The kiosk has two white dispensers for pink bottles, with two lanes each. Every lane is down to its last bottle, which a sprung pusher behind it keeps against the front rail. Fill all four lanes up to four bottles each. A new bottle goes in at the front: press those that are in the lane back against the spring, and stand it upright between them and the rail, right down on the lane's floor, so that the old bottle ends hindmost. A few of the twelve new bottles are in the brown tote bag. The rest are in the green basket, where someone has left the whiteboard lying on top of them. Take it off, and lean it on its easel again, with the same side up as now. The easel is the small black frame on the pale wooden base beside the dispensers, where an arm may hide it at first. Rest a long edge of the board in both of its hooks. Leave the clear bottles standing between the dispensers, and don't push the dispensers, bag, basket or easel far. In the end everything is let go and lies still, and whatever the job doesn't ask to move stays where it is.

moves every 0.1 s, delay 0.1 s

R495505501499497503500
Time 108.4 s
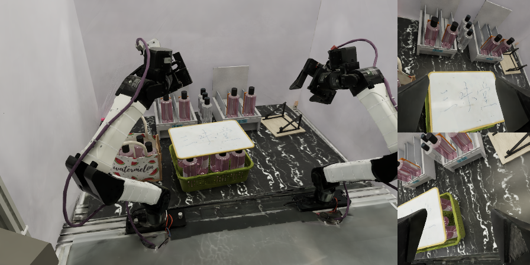C532 R599604489479541589588548499090 L482587473501518598591460507090

R490511502499494506500
R481521504497489511490 L496504500498497501500
R472524504497484516490 L492507501497494502500
R466521505497480519487 L484515501493487503495
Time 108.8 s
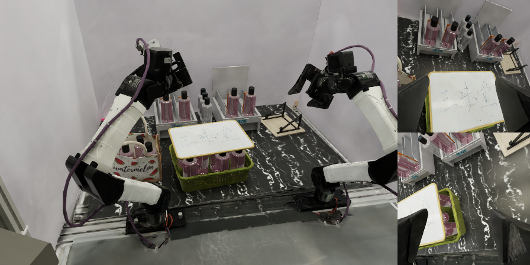C532 R597611490475545586586551498084 L482587473500518598592461507090

R463516505497477521493 L478521502490481504495
R464508503498476522489 L473525502488477504492
R467504502498475523493 L469525501488475503495
R471500501496475522489 L465523499488474502493
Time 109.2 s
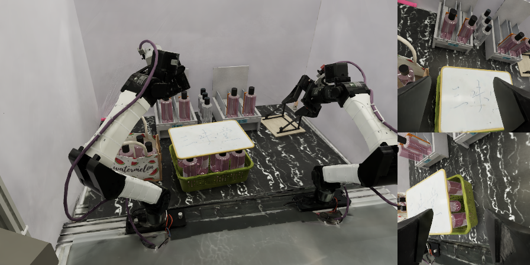C532 R591621491455546576575566505070 L478595474485528595591467524083

R475499500495474522493 L463521497490473501500
R478497498494474521490 L460522497490472501492
R481497496494473521494 L461526497490473501495
R480500494495474520491 L460529498490474501491
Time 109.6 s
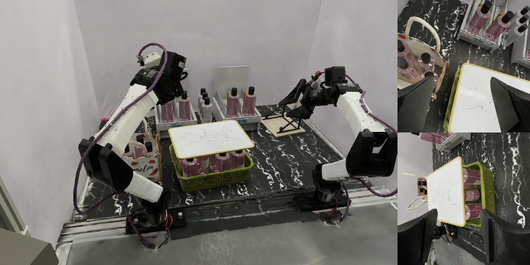C532 R586623494433541562559580510058 L470603476464540584584474548075

R478504493496474519494 L461533498490475502494
R481503492499480515500 L470527498492481502495
R480504494500482514494 L471527498492482502493
R478507496500482514495 L469527498493482502493
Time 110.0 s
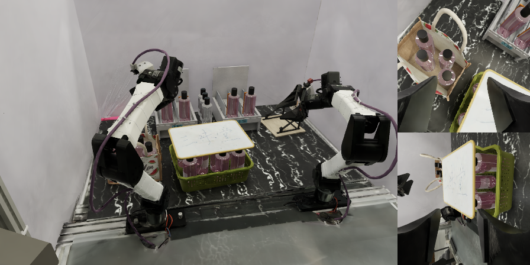C532 R582627494418534545543590510050 L460613477447548570572482567066

R478508496499483513500 L469527498493483502495
R476512498497483514495 L468527498493483502493
R474515500496484515495 L468525500494483501493
R474516499497484514500 L469525501495484501495
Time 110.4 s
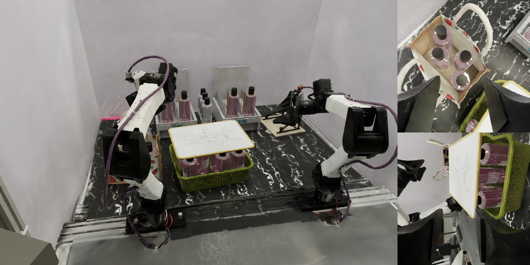C532 R576634495409527532531595510044 L451623477436554554560491580057

R473514500497484515495 L468527501495484501493
R473512503498484514500 L469526501496486500493
R474512502498484514500 L469524501496486500495
R482503500501488511500 L479515502498491500500
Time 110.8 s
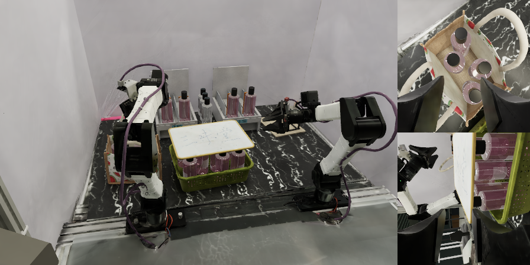C532 R568643496403518517518598503038 L441632477427557538545498589048

R485500499502489510500 L486513503499495500500
R486497498503490509500 L489513502500497500500
R485503497501489508500 L487514500499496501500
R486506495499490507500 L488513500499497501500
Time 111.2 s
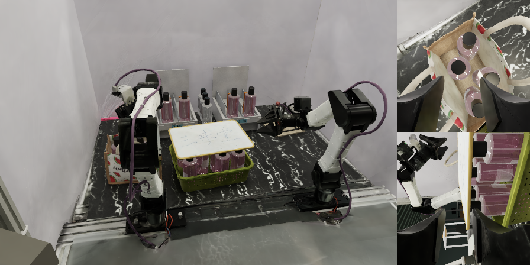C532 R563647498401510509510600502037 L436637477425559531538499592048

R489502495500491506500 L490509502499498501500
R491499495502492506500 L492508502
R493498495502493505495 L493508502
R493500494501494504495 L494509501
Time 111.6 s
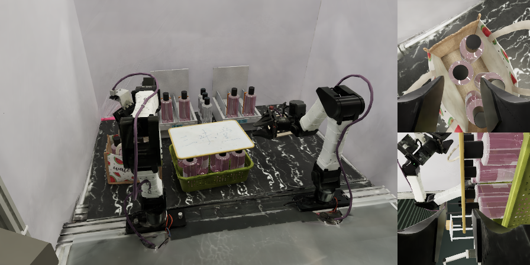C532 R560650498400505502505600499037 L434640477425559529536499593048

R493501494500494504500 L495509500
R493502494500494503500 L495508500
R495501494500495503500 L496504500
R497498495501496502500 L496501500
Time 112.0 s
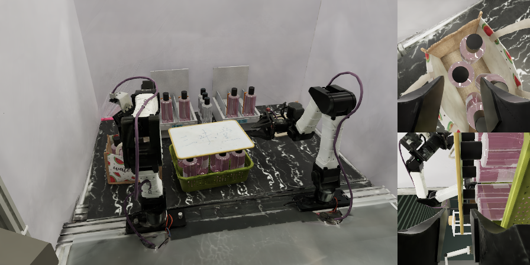C532 R558652498400502498502600497033 L433644478425559529536500593048

R498495495502497501500 L497499500
R498496495502498501500 L498499499
R498497496 L498499498
R498497496 L498499498
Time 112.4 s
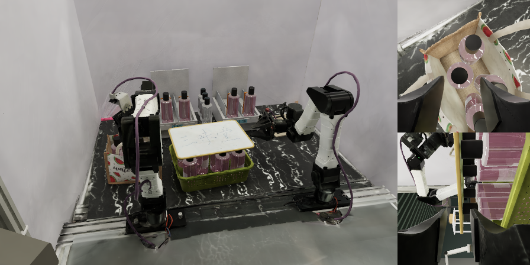C532 R558651498400501497501600498033 L433644478425559529536500593048

R498498496 L498499498
R499499497 L498499498
L498499498
hold
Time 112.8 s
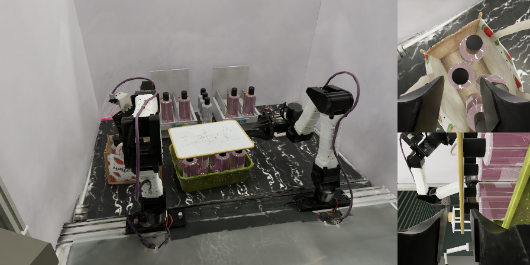C532 R557651497400500496500600499033 L433644478425559529536501593048

hold
hold
hold
hold
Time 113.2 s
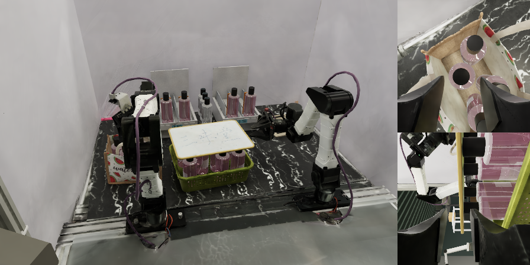C532 R557651497400500496500600498033 L432644478425559529536501593048

hold
hold
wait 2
R496499499500498500500 L494504507503500501500
R492500498500496500500 L488509513505501501500
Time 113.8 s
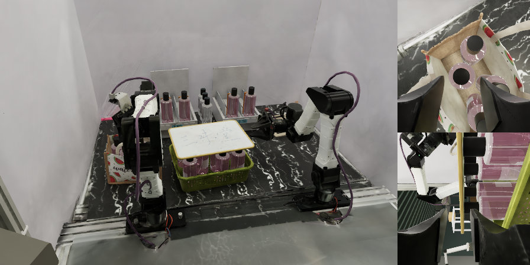C532 R557651497400500496500600499033 L432644478424559529536500593048

R483500495500492500494 L487523512505501501500
R477500496500490500494 L489533511504501500500
R479500500500491500500 L495529510503502500500
R477503501499491499500 L499523506501502499500
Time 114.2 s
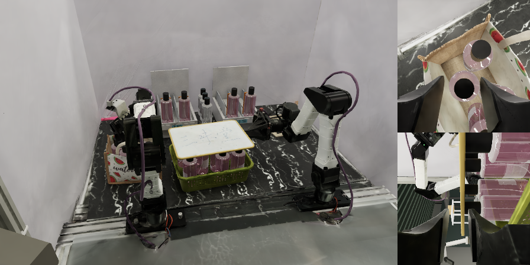C532 R553650493401500487500600500027 L428652478423557527534501594048

R476504501498490499500 L501518503500502498500
R477504501497491499495 L502514502
R481505502498492499495 L502510502
R490505504497496499500 L502504504500502498460
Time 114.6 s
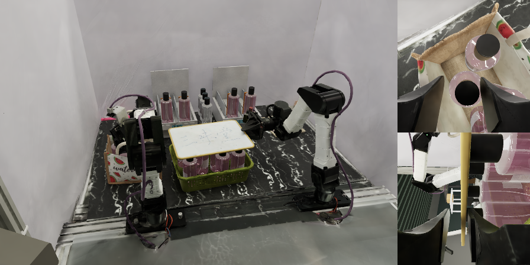C532 R546650492403500476500600501024 L427657477423558527534501594048

R495503506 L502503505500502498460
R497503506 L503503504500501498466
R497503506 L503503503499501498474
R497502506 L502503503499501499474
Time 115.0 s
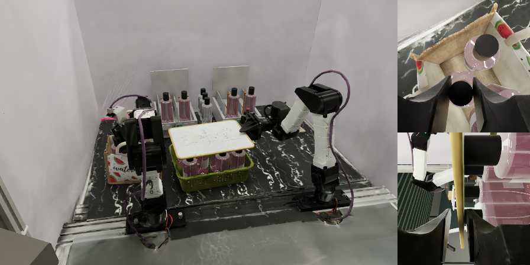C532 R545651491403500474500600499023 L427657478423558528534501594027

R497503506 L502503502499501499474
R498502505500500499478 L502503502
R499501503500500500478 L503503502
R499500502500500500487 L502503501
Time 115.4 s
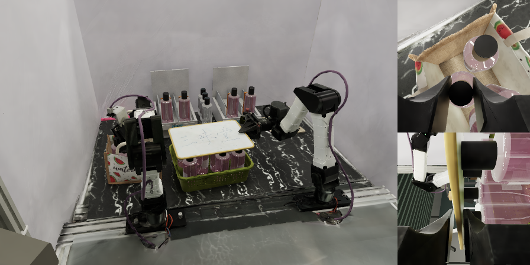C532 R544651492403500474500600499010 L427657478423557528534501594027

R500500501499500500495 L502503501
R500500501499500499495 L501503499
R500500501499501499495 L502503499
L501503499
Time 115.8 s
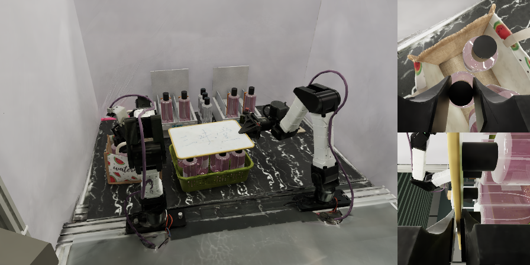C532 R544651493404500474500600500006 L427657478423558528535501594027

L501502499
R500493500 L502490497
R500486500499503500495 L502478494
R500471501499506500495 L504453493
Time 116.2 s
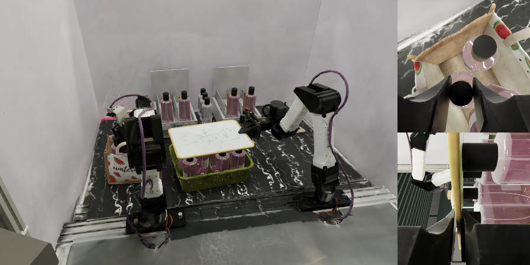C532 R544651493404500473501600499006 L428657478424558528535501594027

R500458501500508501495 L504430492
R508446501503512503495 L502409495505498503490
R509457501504510503495 L500428495506497504490
R515458502503513504495 L501433492503497504490
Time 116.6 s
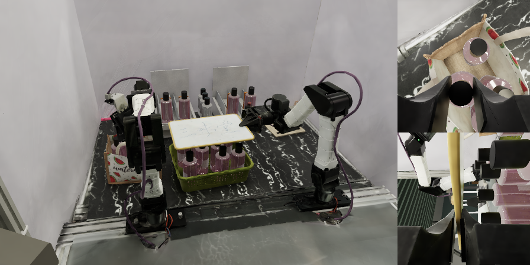C532 R544640492402500479501600498006 L430641478427562529537501593027

R528463507501518504495 L499435490501497504490
R541458512501524506495 L498419492501497505490
R545457515505525507495 L491417497506497507490
R542460517508523506495 L486427497506496508490
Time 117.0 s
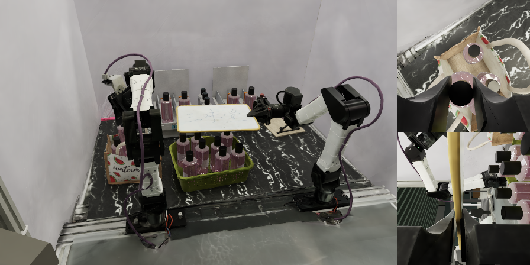C532 R553629493400498495498600498006 L431624478427563528538502593027

R537468517507520505495 L482440495503496508490
R537476520507519504495 L475447499502497509490
R538479523507519503495 L469447503503497510490
R539480524508519502495 L466447506505498511490
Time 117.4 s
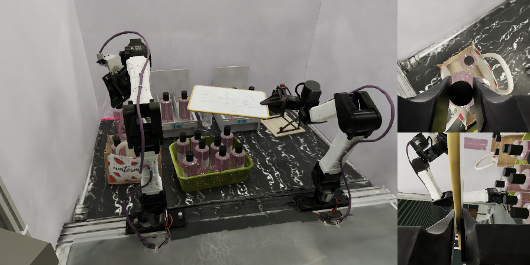C532 R565620499401494514495600505006 L427609481426561528537502593027

R526484516508513501495 L476456503505499510490
R525482516509512500495 L477460507506499510490
R528480519511513499495 L477463510506499510490
R535476524514515498495 L471459515507498511490
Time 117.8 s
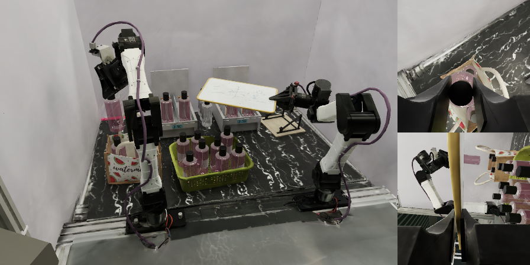C532 R575619505404494528496600505006 L421603485424559528537504593027

R530477521514514498495 L475462512508498510490
R528477520515513497495 L477467514508498510490
R529479521514513497495 L479469517509499510490
R535477526515516496495 L476468523510498511490
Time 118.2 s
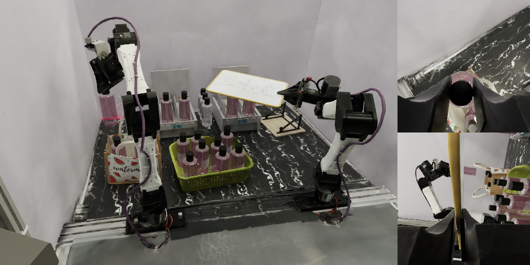C532 R584615512409494540498599510006 L415601491423558527537506593027

R530480523513514496495 L478468520511498510490
R530482524512514496495 L481473522511497510490
R531482526512515495495 L484476523511497510490
R537481531513517495495 L485478526511497510490
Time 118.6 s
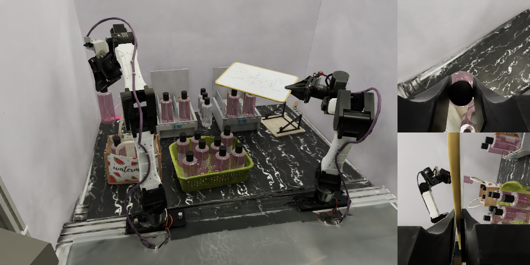C532 R593612517414494550503599516006 L411603498423558527537507592027

R532482527512516495495 L486475522512497510490
R533482528512517495495 L490478521512496510490
R534481529512517494495 L496479521512496510490
R539479532513519493495 L501483525512496509490
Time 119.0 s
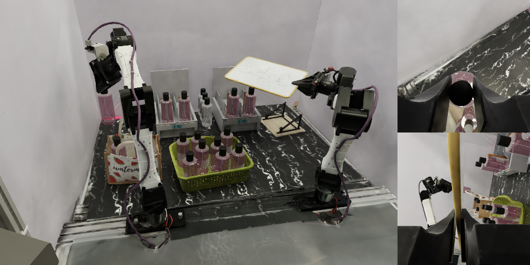C532 R602609524420495560508598520006 L409607506423559526538508592027

R534481527512517494495 L500483520512496509490
R535485528512518493495 L505489519511494508490
R535489529512518491495 L510492517511493508490
R537488529513518490495 L513491516511493508490
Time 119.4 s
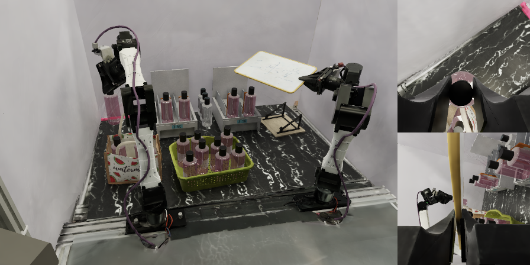C532 R611608531429495570515597522006 L413612512424559529540507591027

R537493529514519488495 L519495516510493507490
R535498527514519487495 L522496513510492506490
R532501525514518485495 L524497510510491506490
R525497519513514487495 L516491504509492506490
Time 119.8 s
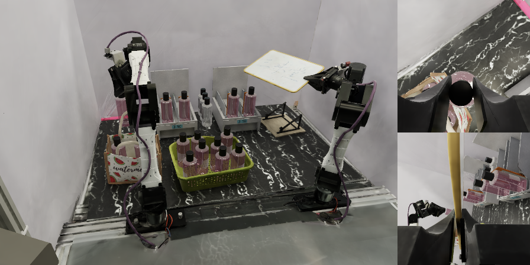C532 R620611538439497579524595522006 L423618519426560530541506591027

R523500517514513485495 L516493501508492506490
R522504517514513483495 L517494500507491506490
R522510518515513481495 L524498501506491506490
R520510515513511484495 L520496500506492506490
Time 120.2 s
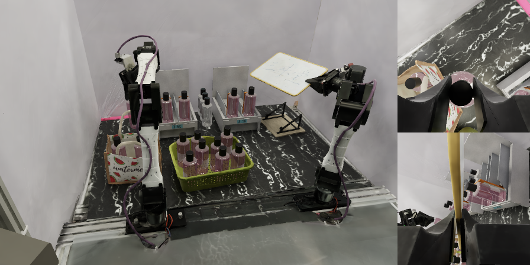C532 R625615543448500585535591522006 L432623521427562529540504591027

R519519514512511483495 L520498501506493506490
R517526513512511482495 L516498499507492506490
R517531513513511479495 L518501500507492506490
R515519511514509481495 L511497499506493507490
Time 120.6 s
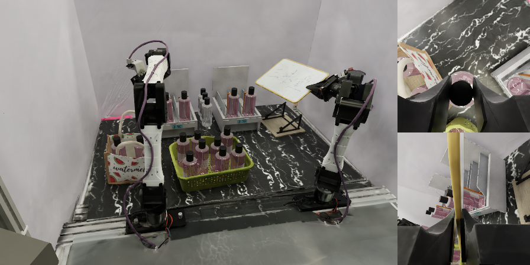C532 R629626546456505589546587518006 L442630523429564528539504592027

R514516512515509480495 L509504500506494507490
R513514512517508479495 L504509499506494508490
R511513512517507479495 L501511499507494508490
R508510510516505482495 L498506502510495508490
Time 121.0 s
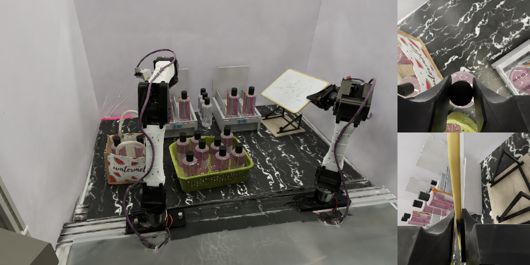C532 R633639549465510593558581513006 L449641522429567524538508592027

R506500508515503485495 L494498506513496509490
R504490507517501487495 L491492506514496509490
R503484506517500488495 L490485506514496509490
R502483505517500489495 L490477506515496509490
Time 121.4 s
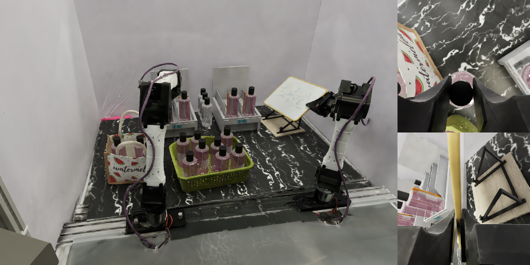C532 R634647550469513594563577510006 L450653522429568521537511592027

R501483504515500490495 L490472506515497509490
R500482504515499491495 L490471504514497509490
R500481504515499492495 L490470503513497509490
R500482504515499492495 L490468502513497509490
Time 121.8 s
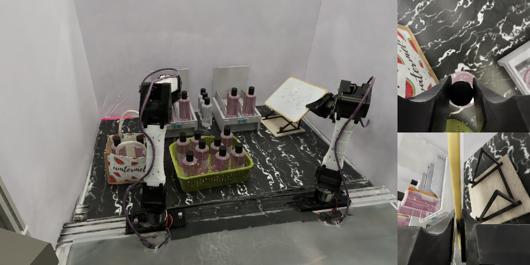C532 R635649550470513594565575511006 L450657523429567521537509592027

R499483503514499493495 L490468502513497509490
R499483503514499493495 L489469502513497509490
R499481503514499493495 L489469502512497509490
R499479503514499493495 L489468503512497509490
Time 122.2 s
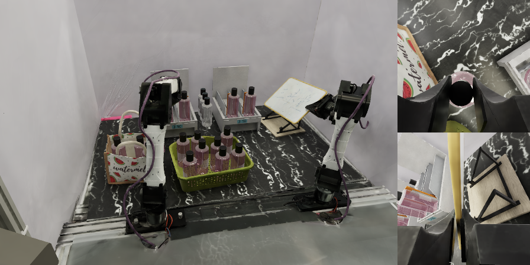C532 R635651550470512594565575511006 L451658523429567523537508593027

R499477503514499493495 L490468503511497509490
R499477503514499493495 L490468502511497509490
R499477503514499493495 L490468502510497508490
R499477503514499493495 L490469502510497508490
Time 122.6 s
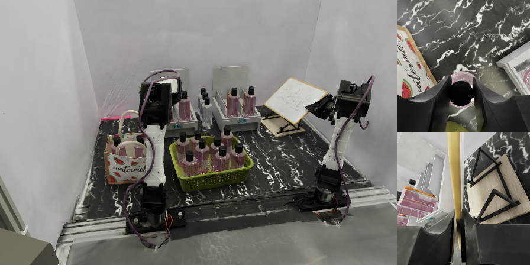C532 R635651550470512595566575512006 L450658523429566523537507593027

R500478503513499493495 L490469501510497508490
R500479503512499494495 L491471500509497508490
R501481502511499494495 L492478499506498506490
R501484502509499495495 L494488500503498505490
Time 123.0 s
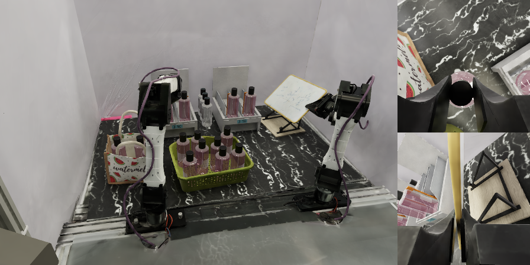C532 R635649551470508595567572515006 L449652523426562527535501594027

R500487501507499496495 L496499500500499503490
R500490500505499497495 L498504501
R500494500503499499495 L500505501
R500496500 L501506501
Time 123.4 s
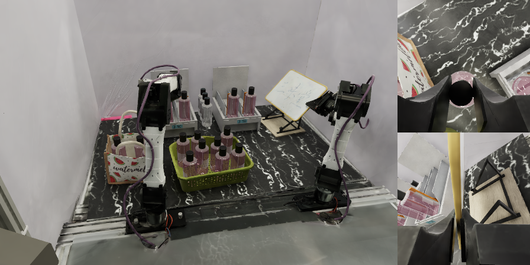C532 R635646551469504595570569520006 L448649523423558528534500594027

L501506501
L501506501
L501506501
L501506501
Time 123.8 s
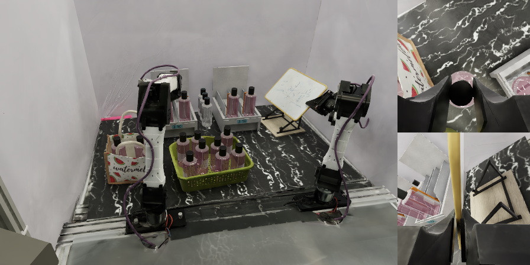C532 R634645551468502595570568522006 L448649523423558528534500594027

L501506501
L501505500
L501504500
hold
hold
